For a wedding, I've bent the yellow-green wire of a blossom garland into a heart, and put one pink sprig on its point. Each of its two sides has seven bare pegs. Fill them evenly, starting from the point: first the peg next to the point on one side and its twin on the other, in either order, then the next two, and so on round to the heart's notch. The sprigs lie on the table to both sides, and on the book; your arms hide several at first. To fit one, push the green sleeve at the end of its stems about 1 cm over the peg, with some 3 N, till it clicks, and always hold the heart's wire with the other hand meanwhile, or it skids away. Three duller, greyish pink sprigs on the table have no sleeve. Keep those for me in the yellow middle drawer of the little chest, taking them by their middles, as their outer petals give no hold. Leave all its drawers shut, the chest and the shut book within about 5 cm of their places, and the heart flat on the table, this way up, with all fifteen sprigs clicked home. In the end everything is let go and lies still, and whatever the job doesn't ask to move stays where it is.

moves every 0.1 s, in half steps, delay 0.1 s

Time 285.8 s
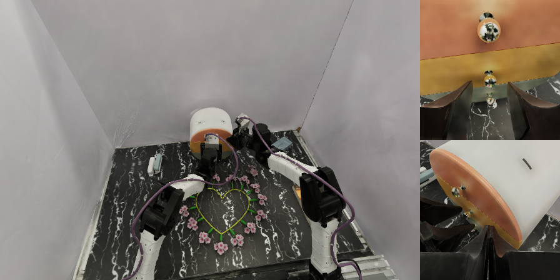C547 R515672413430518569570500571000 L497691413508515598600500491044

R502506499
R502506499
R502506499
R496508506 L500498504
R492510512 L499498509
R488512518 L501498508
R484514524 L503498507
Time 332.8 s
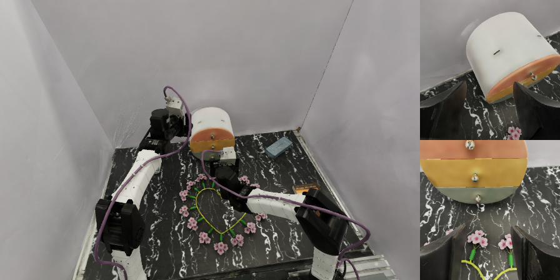C547 R509677381494515599600499506059 L468644409533521592594499466060

hold
hold
hold
hold
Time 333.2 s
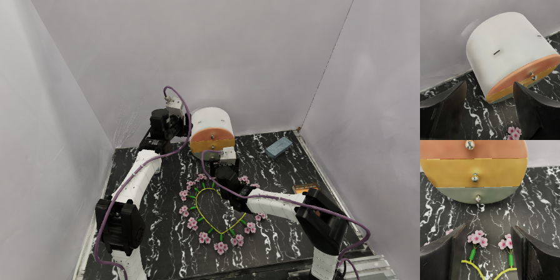C547 R509677381494515599600499506059 L468644409533521592594499466060

hold
hold
hold
hold
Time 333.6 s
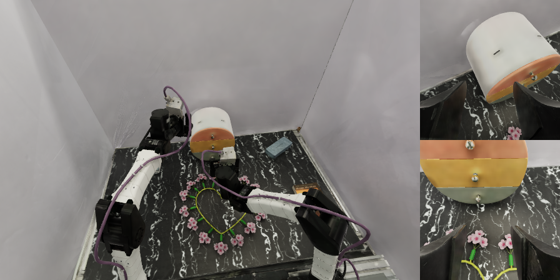C547 R509677381494515599600499506059 L468644409533521592594499466060

hold
hold
hold
hold
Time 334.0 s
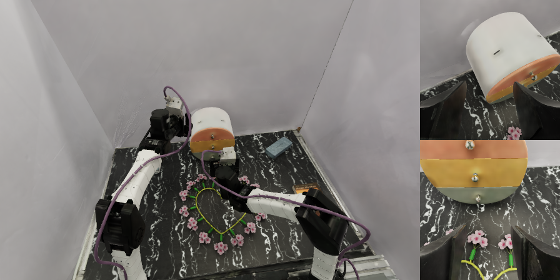C547 R509677381494515599600499506059 L468644409533521592594499466060

done
